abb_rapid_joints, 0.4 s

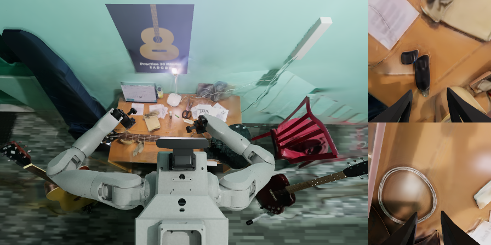R joints -28 -42 58 101 31 -29 78, 448 -121 45, -6 13 -99, 95 32 -2, 34. L joints 25 68 -50 -98 30 54 35, 490 388 83, 11 -15 -98, -72 -69 2, 48. Camera -29 4 1445, 36 -1 -93, 1 -100 2
T_ROB_R: MoveAbsJ [-28.0,-42.5,58.1,101.4,31.3,-28.7,78.1], vmax, fine, tool0;
T_ROB_R: g_MoveTo 33.9;
T_ROB_L: MoveAbsJ [24.5,68.3,-50.3,-98.4,30.1,54.4,35.0], vmax, fine, tool0;
T_ROB_L: g_MoveTo 48.2;

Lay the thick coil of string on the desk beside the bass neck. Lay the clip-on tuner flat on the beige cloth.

T_ROB_R: MoveAbsJ [-27.9,-42.4,57.7,101.4,31.1,-29.3,77.5], vmax, fine, tool0;
T_ROB_R: g_MoveTo 33.8;
T_ROB_L: MoveAbsJ [32.8,68.8,-60.8,-96.0,34.6,53.1,31.2], vmax, fine, tool0;
T_ROB_L: g_MoveTo 47.8;
